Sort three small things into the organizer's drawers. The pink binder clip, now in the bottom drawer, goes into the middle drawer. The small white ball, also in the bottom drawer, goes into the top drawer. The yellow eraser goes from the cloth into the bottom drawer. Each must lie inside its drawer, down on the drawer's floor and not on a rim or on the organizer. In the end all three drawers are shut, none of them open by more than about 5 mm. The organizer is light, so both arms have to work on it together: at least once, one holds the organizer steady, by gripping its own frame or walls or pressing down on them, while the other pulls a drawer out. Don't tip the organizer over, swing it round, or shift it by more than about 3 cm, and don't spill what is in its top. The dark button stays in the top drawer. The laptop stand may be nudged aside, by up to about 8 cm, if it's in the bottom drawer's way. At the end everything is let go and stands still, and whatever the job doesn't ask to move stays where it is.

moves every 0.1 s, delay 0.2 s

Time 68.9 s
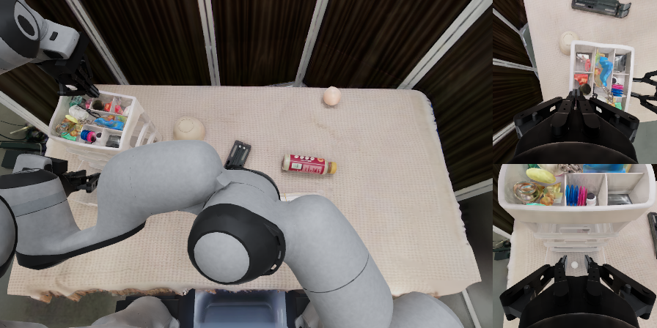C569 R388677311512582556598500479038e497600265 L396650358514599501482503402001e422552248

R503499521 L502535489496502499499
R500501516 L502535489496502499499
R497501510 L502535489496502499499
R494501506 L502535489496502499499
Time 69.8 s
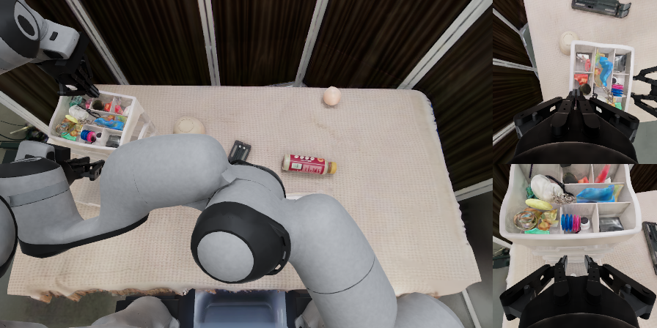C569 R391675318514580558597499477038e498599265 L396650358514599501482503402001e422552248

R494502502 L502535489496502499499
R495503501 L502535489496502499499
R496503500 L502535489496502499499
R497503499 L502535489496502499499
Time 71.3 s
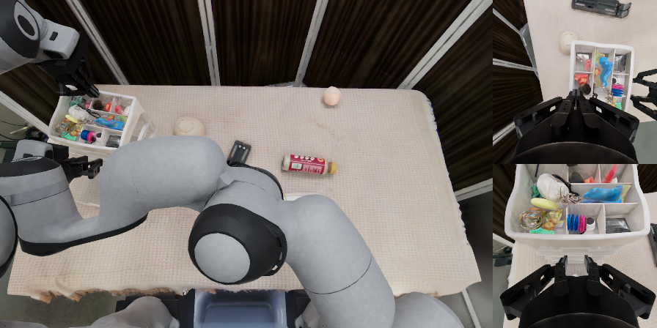C569 R389675319513580558598500479034e497600265 L396650358514599501482503402001e422552248

R502501510 L502536489496502499499
R504501510 L502535489496502499499
R504500508 L502535489496502499499
R504500506 L502535489496502499499
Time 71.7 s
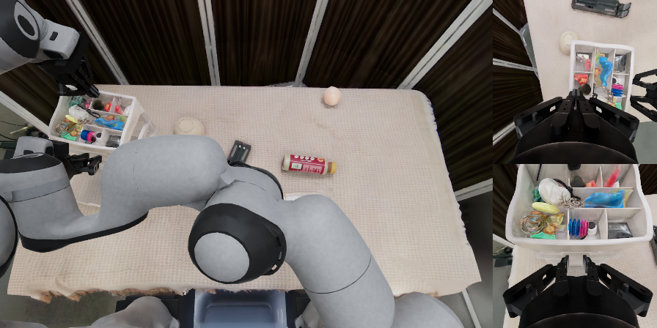C569 R389675322512580559598500480031e497600265 L396650358514599501482503402001e422552248

R504500504 L502535489496502499499
R504500504 L502535489496502499499
R504500504 L502535489496502499499
R504500504 L502535489496502499499
R504500504 L502535489496502499499
R504500504 L502535489496502499499
R504500503 L502535489496502499499
R504499503 L502535489496502499499
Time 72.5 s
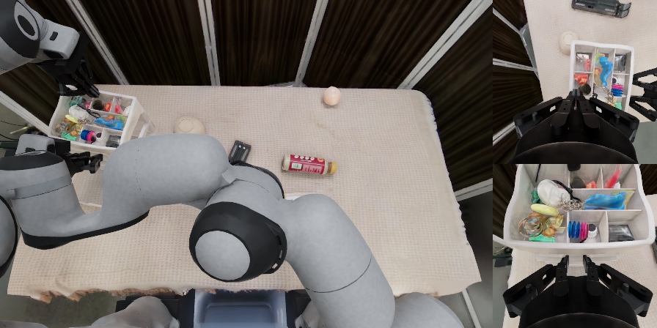C569 R389675322512580558598500480031e497600266 L396650358514599501482503402001e422552248

R504499503 L502535489496502498499
R504499503 L502535489496502498499
R504499503500500500531 L502535489496502498499
R504499503500500500531 L502535489496502498499
R504498502500501500528 L502535489496502499499
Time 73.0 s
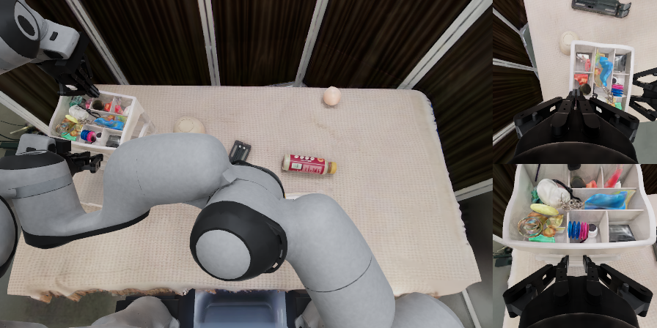C569 R389675323512581558598500480034e498600266 L396650358514599501483503402001e422552248

R502497502501501500520 L502535489496502499499
R503496502501501499511 L502534489495502499499
R501493500502501499508 L502535489495502499499
R501492500502501499507 L502535488495502499499
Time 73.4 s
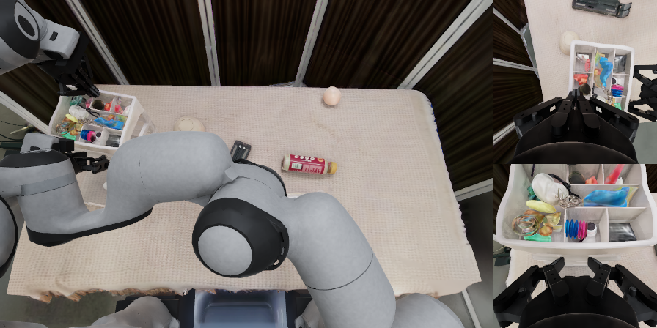C569 R390677323511581557598500480054e498601267 L396650358514599501483504402001e422552248

R501492500502501499507 L502536488495502499499
R501493500502501499507 L502536488495502499499
R501493500502501499508 L502536488495502499499
R501495501502501500508 L502536488495502499499
R501496502501501500508 L502537488495502499499
R501497503501501500508 L502537487495502499499
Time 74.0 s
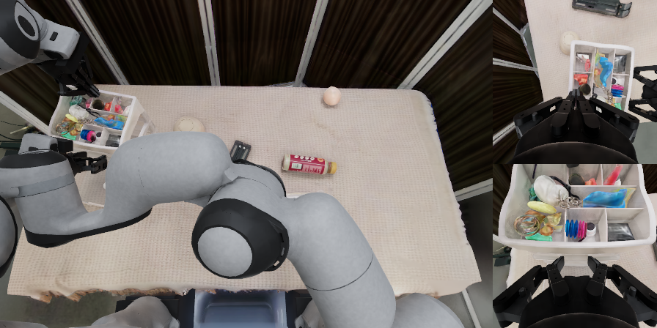C569 R390676322512581558598500480053e498600266 L396650358514599501483504402001e422552248

R501497502501501500508 L502537487495502499499
R502497500501501500508 L502537487495502499499
R503497497501501500508 L502537487495502499499
R504497493501501500508 L502537487495502499499
R505497489501501500508 L502537487495502499499
R504497483501501500508 L502537487495502499499
R503498476501501500508 L502537487495502499499
R501498468500501501508 L502537488495502499499
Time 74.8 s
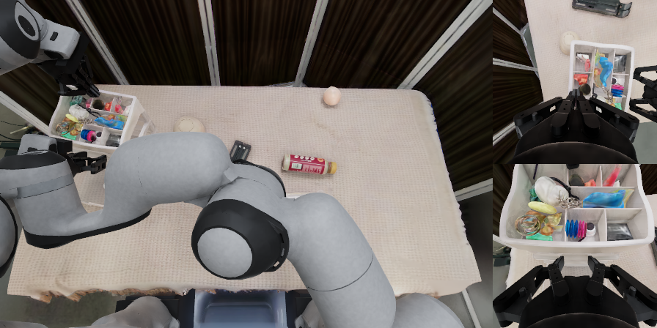C569 R390675322512580558598499480053e498600266 L396650358514599501483504402001e422552248

R499499461500501501508 L501537488495502499499
R498499458500501501508 L501537488495502499499
R497499457499502501508 L501536488495502499499
R498499463499502501508 L501536488495502499499
